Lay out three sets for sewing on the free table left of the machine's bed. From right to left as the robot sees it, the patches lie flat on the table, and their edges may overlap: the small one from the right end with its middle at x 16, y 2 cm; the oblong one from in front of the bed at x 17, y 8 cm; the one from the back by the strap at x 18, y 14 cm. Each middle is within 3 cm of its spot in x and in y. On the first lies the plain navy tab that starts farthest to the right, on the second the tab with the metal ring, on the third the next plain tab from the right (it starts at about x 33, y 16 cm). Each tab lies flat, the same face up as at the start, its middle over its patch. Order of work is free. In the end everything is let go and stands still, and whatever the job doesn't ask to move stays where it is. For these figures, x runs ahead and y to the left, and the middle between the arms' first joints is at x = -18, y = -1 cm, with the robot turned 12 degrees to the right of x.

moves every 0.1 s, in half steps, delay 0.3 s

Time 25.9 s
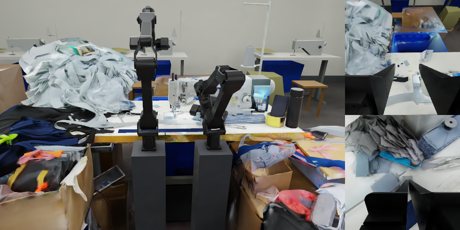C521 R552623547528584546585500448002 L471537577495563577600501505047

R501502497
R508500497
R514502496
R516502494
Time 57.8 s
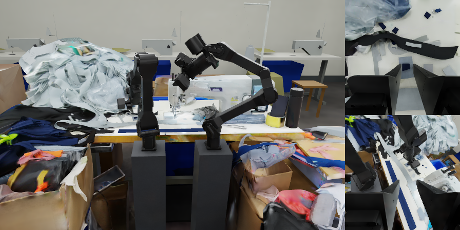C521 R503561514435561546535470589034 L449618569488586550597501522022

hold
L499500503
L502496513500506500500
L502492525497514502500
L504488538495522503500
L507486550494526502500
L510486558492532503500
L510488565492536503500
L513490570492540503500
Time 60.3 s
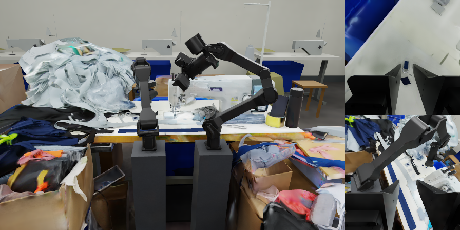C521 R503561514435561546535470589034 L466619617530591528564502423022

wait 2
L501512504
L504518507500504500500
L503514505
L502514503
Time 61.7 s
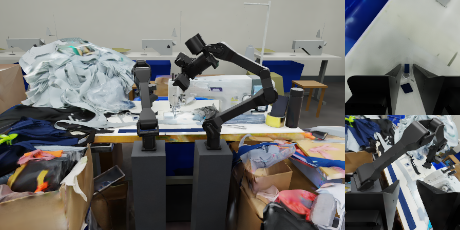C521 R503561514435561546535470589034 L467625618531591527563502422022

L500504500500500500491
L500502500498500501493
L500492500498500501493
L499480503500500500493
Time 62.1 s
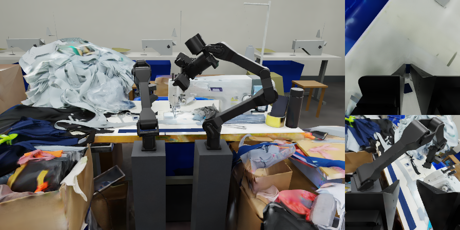C521 R503561514435561546535470589034 L467625617532591528563502422007

L501470502
L501468502
L500470500
L500482500
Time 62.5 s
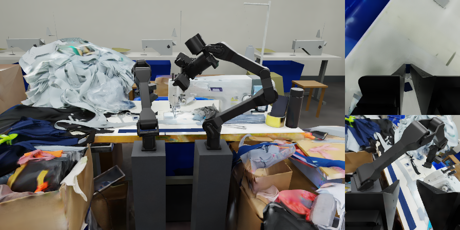C521 R503561514435561546535470589034 L467623618531591527563502422007

L501490502
hold
hold
hold
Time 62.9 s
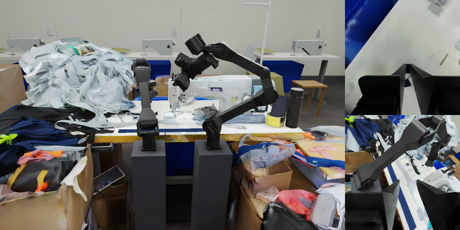C521 R503561514435561546535470589034 L467619618531591527563502422007

hold
L499498496
L496496486
L493494471
L488492457500504500493
L487494444
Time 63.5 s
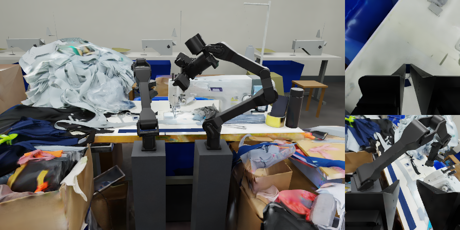C521 R503561514435561546535470589034 L467619616531591527563501422007

L486494432498506501493
L489496421
L492498412498506501493
L496504407
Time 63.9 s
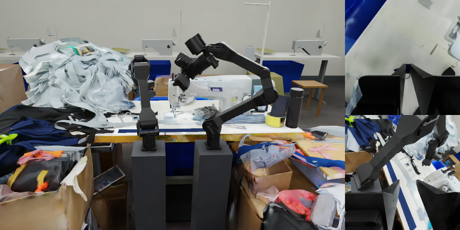C521 R503561514435561546535470589034 L464617604532591526561501420007

L499506405500506500493
L505510406
L508512411500504500493
L508514418500504500493
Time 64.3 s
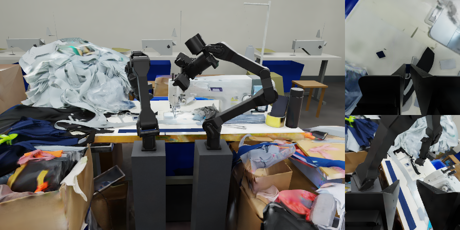C521 R503561514435561546535470589034 L463617585532591524558501418007

L510514431500506500493
L507512450
L505506471
L501504487
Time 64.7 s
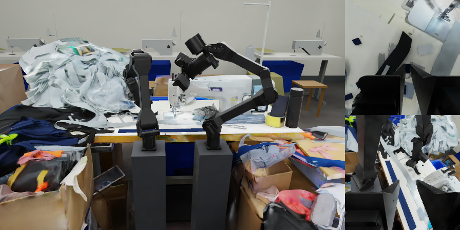C521 R503561514435561546535470589034 L465620570533591523555501416007

hold
hold
hold
hold
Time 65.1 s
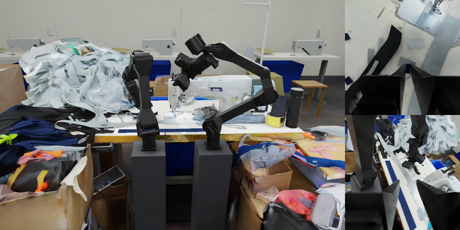C521 R503561514435561546535470589034 L465620568533591523555502416007

L508506504
L513512508
L516514509
L513514508
L508510504
L504510502
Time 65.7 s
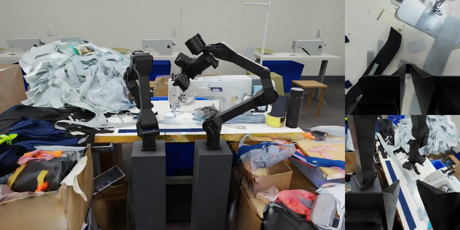C521 R503561514435561546535470589034 L467622569533591524554502416007

L500512500
L500512500
L500508500
L500504500499500498514
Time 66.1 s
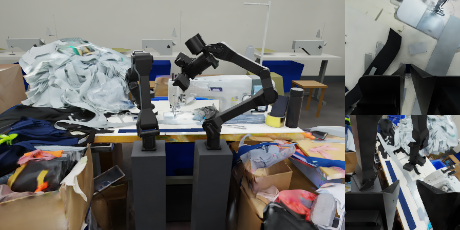C521 R503561514435561546535470589034 L468624570533591524554502416007

L500500500499500498512
L500500500500500500512
hold
L502490499
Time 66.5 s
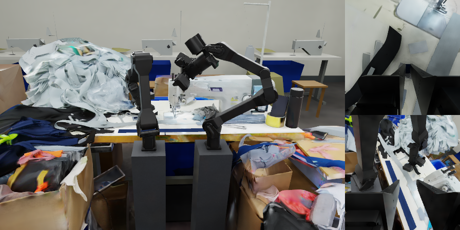C521 R503561514435561546535470589034 L468625570534591523554501416022

L500476500
L498468501500500500509
L500470500500500500509
L500480500
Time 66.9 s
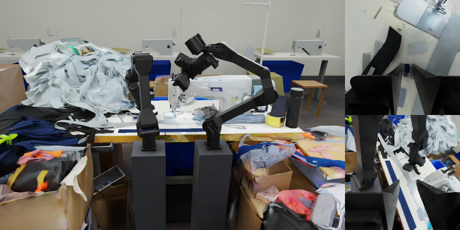C521 R503561514435561546535470589034 L468622569534591523554501416021

L500492500
hold
hold
hold
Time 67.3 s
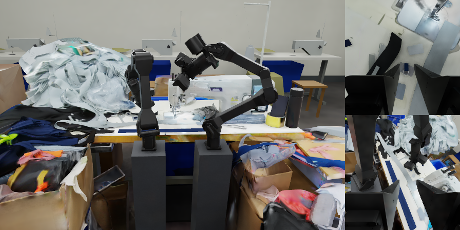C521 R503561514435561546535470589034 L468619569534591523554501416028

L497498507500498500500
L492496527498490501500
L484496552495480503500
L476494576493470504500
L472494591492462506500
L474496601493458504500
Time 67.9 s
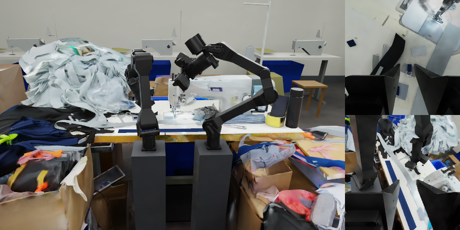C521 R503561514435561546535470589034 L466618577530592524562501421028

L476502605493456504500
L481504601496456505500
L484506592498458504500
L489508577501464502500
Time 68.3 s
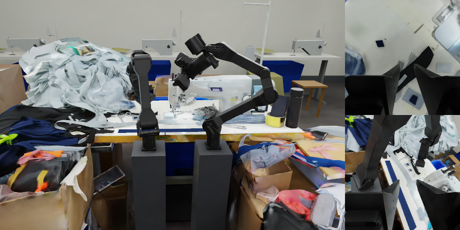C521 R503561514435561546535470589034 L461618594521594527579500439028

L493508558500472500500
L496506534500484500500
L498502516501492502500
hold
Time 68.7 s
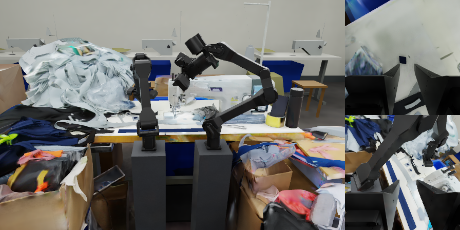C521 R503561514435561546535470589034 L458620611511595530593501462028

hold
hold
hold
hold
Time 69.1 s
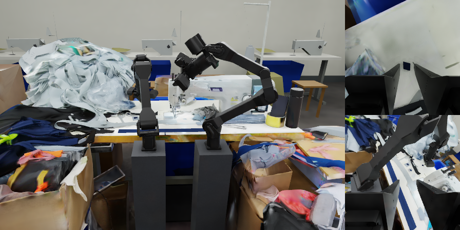C521 R503561514435561546535470589034 L458620612510595530593502464028

L500510500
L498518501
L501524502
L501522504
L502520499
L501518494
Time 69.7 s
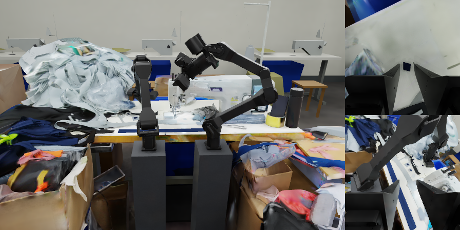C521 R503561514435561546535470589034 L458623612510595531593502464028

L501512494
L499504498
L502504499499500498480
L502502499499500498480
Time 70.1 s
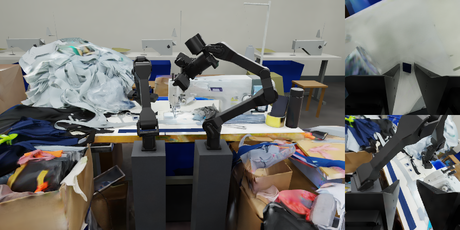C521 R503561514435561546535470589034 L458626612510595531593502464028

L497502499500500500492
L500502500500500500494
L500492500498500501494
L499480503500500500494
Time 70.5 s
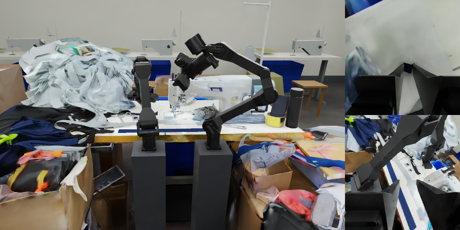C521 R503561514435561546535470589034 L458626612511595531593501464013

L501472502504502499490
L502468499509504499490
L502468499511504498490
L500480500506504498490
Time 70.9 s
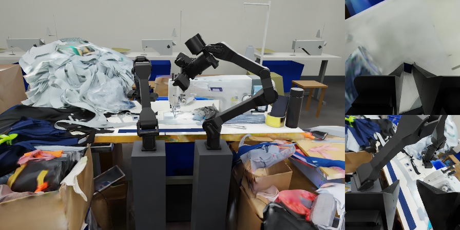C521 R503561514435561546535470589034 L458623612510595531593501464013

L500490500
hold
hold
hold
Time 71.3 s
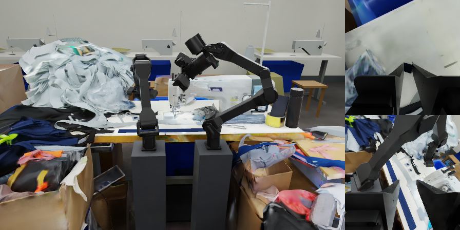C521 R503561514435561546535470589034 L458619611512593534593502462013

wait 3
L504498492500504500490
L516498470500516500490
L534498439498532501490
L548500410497546499490
L557502390499556498490
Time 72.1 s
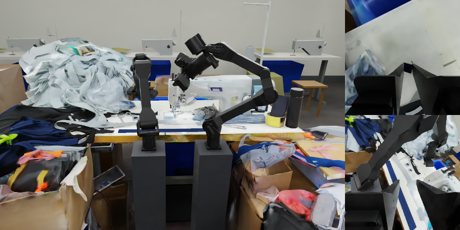C521 R503561514435561546535470589034 L460619607515593533590502456013

L557506380501560497490
L556510379502558496490
L551510389504550495490
L541510410504540495490
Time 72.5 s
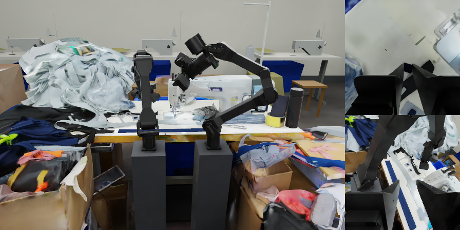C521 R503561514435561546535470589034 L470618589526593527570501429013

L525506443503524498490
L511502476502510499490
L502500496
hold
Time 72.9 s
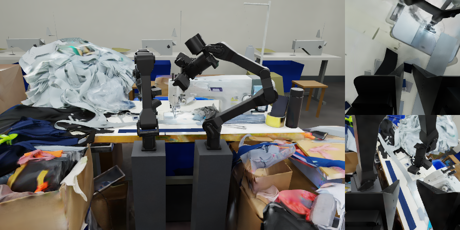C521 R503561514435561546535470589034 L479620570536591520547501412013

hold
hold
hold
L507510500
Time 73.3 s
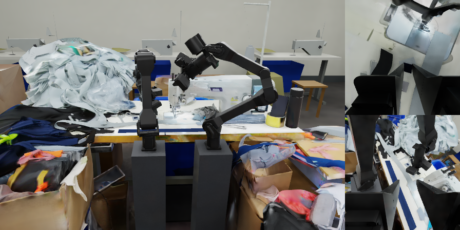C521 R503561514435561546535470589034 L479619570536591520547501412013

L513520501
L513522501
L508518502
L503514501
L500510500
L498506501
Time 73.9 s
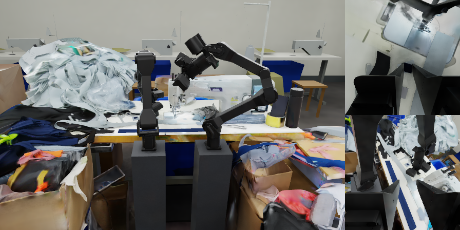C521 R503561514435561546535470589034 L481623570536591520546501411013

L498502501500500500514
L500500500500500500513
L500500500500500500512
hold
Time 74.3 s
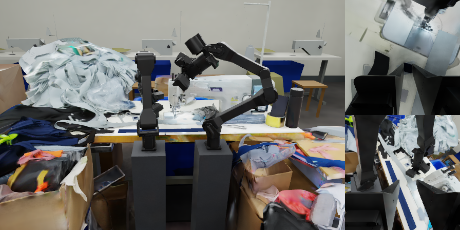C521 R503561514435561546535470589034 L481624570536591520547501411014

L500488500
L500476500
L497468499501500502540
L496470498500500500540
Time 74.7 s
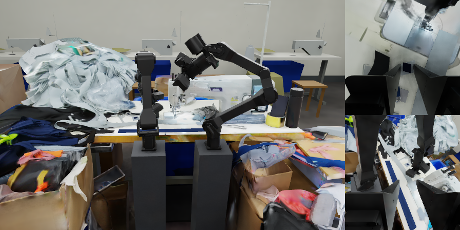C521 R503561514435561546535470589034 L481623570536591520547501411025

L495470496500500500540
L495470496500500500524
L493470497500500500510
L493470497
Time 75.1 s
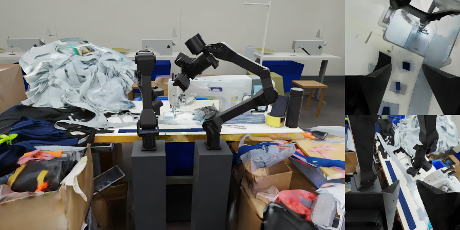C521 R503561514435561546535470589034 L480618570536591520547501412075

L495470496
L495470496
L495470496
L496472498
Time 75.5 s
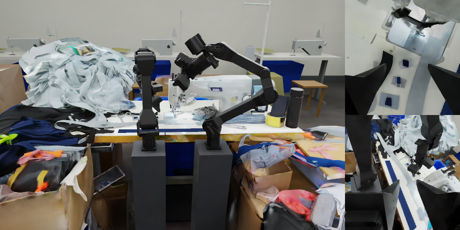C521 R503561514435561546535470589034 L479612569536591520547501412084

L497482499
L497494499
hold
hold
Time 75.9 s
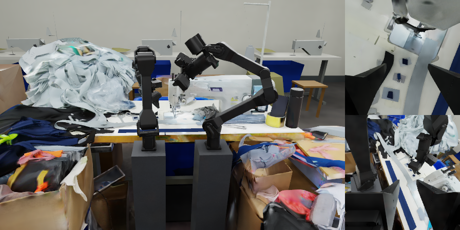C521 R503561514435561546535470589034 L478607569536591520547501412084

hold
hold
hold
hold
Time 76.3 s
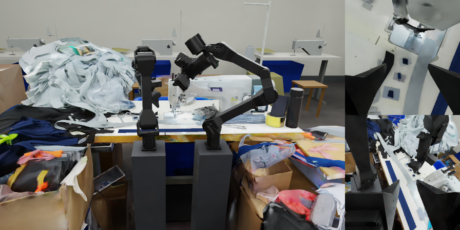C521 R503561514435561546535470589034 L478607569536591520547501412084

hold
hold
hold
hold
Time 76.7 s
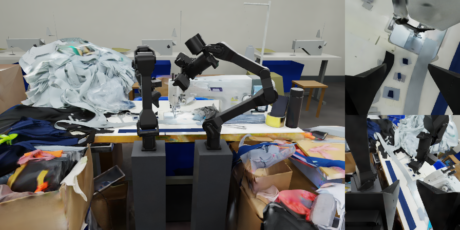C521 R503561514435561546535470589034 L478607569536591520547501412084

hold
hold
hold
hold
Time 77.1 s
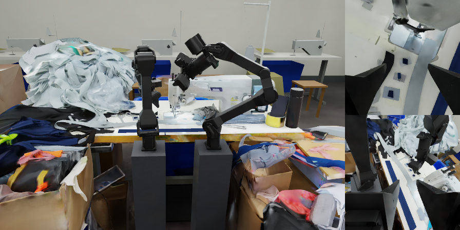C521 R503561514435561546535470589034 L478607569536591520547501412084

done
